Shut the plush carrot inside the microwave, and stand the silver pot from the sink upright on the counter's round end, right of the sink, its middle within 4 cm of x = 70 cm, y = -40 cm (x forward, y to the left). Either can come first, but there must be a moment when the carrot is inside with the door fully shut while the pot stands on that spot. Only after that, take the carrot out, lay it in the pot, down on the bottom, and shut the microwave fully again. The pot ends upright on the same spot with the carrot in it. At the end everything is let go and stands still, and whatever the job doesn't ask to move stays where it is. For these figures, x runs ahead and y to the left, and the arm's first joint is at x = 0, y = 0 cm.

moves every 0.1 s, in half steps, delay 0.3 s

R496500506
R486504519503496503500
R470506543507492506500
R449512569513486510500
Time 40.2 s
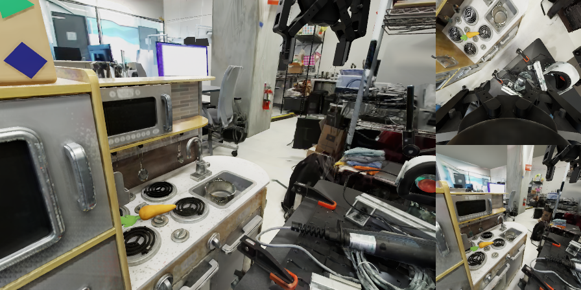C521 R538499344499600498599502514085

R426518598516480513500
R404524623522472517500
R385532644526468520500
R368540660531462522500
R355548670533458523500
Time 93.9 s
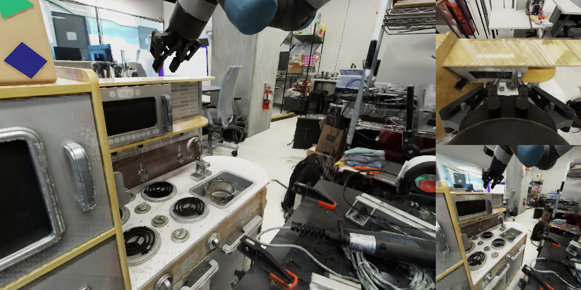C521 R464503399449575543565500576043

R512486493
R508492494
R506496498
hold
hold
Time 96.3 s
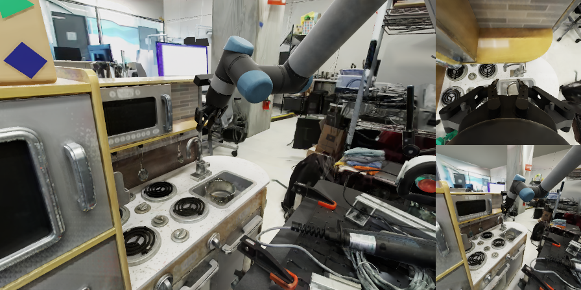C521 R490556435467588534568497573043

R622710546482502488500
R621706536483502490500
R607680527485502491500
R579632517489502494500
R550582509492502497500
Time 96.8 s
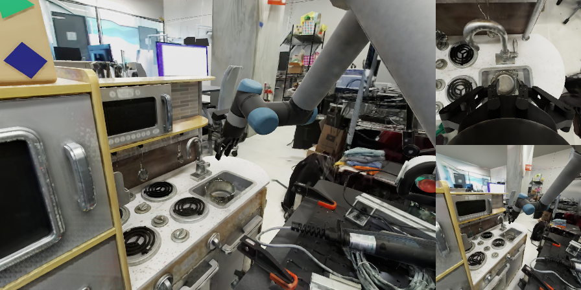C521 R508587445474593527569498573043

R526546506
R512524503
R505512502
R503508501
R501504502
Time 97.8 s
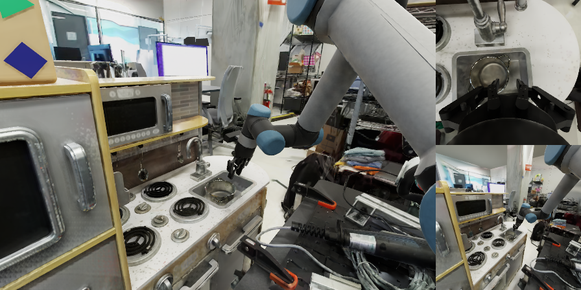C521 R519607448478595521570500572043

R494522502
R492532506
R490538507
R491532504
R491532504
R491530504
R491528504
R491528504
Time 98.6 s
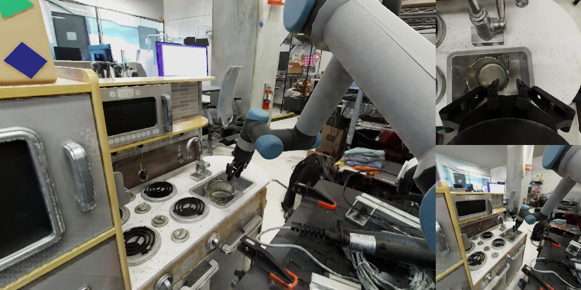C521 R519611449477595521570501572043

R492526506
R493526505
R493522503
R493522503
R494520502
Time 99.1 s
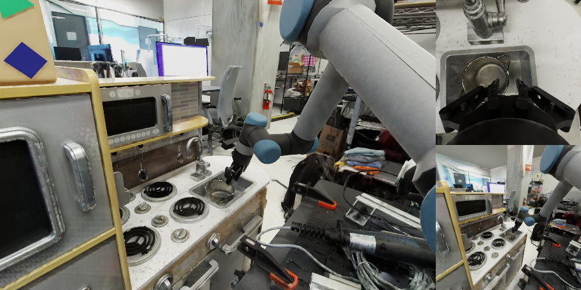C521 R518615449477595521569501572043

R494518502
R494516502
R494514502
R494514502
R496512500
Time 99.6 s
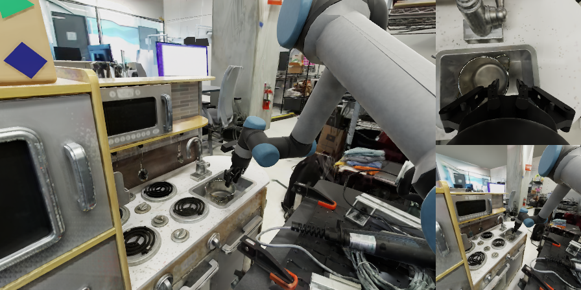C521 R517619450477595521569501572043

R496510500
R496510500
R496508500
R496508500
R496508502
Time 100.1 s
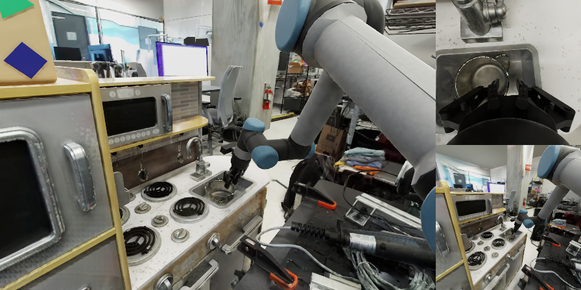C521 R516621450477595521569501572043

R496508502
R496508502
R496508500
R496508500
R496508500
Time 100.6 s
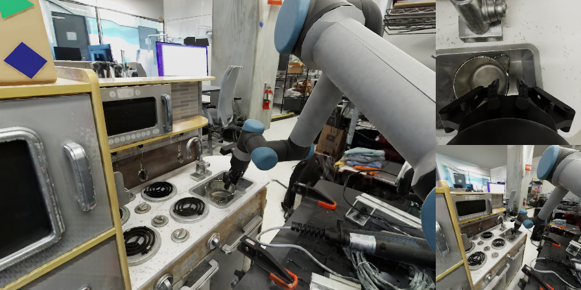C521 R516622451477595521569501572043

R496508500
R496508500
R497506499
R497504499
hold
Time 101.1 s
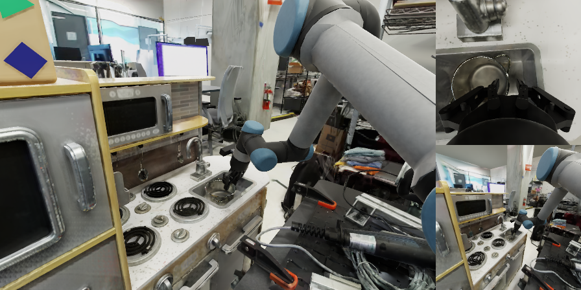C521 R516623451477595521569501572043

hold
hold
R497500499500500500460
R499500498500500500460
R500500500500500500460
hold
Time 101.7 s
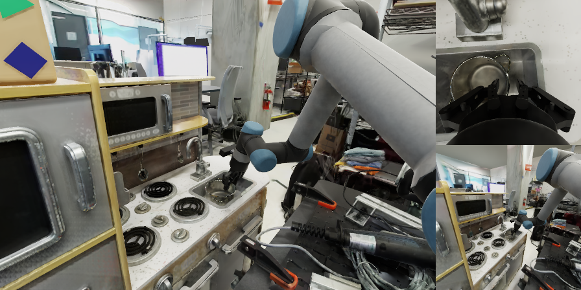C521 R516624451477595521570501572043

R500500500500500500468
R500500500500500500484
R500500500500500500492
R500500500500500500492
R502500499500500500492
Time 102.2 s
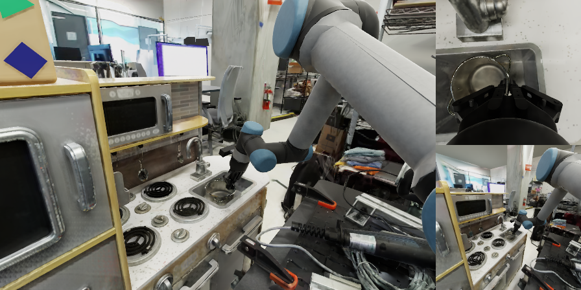C521 R515623451477595521570500572008

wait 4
R501490497
R501478497
R502468499
R500458500
R501452502
R501448502
R499446503
R499444503
R500444504
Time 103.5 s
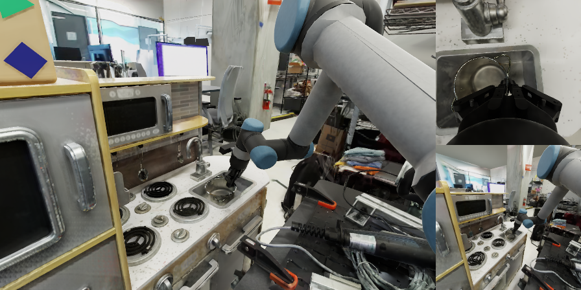C521 R515620451478595521570501572007

R500444504
R500444504
R499444503
R499442503
R499442503
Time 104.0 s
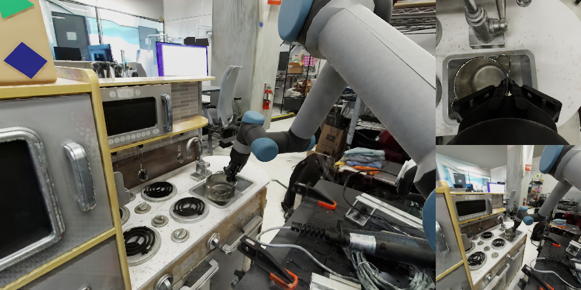C521 R515613451478595521570501572007

R499442503
R499442503
R499454503
R499466503
R499476503
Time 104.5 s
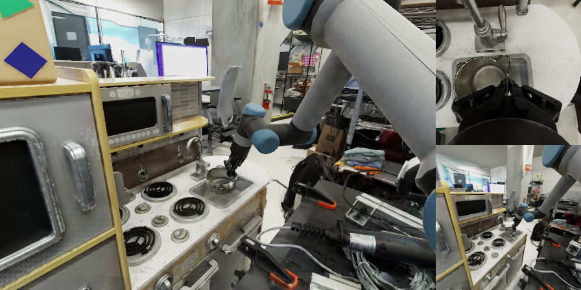C521 R515607451478595521570501572007

R499482503
R501486502
R501492502
hold
hold
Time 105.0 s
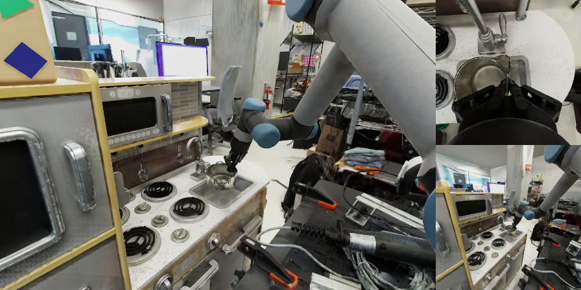C521 R515602451478595521570501572007

hold
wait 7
R515504526
R558506591499504498493
R618506672499508498493
R679504735499510498493
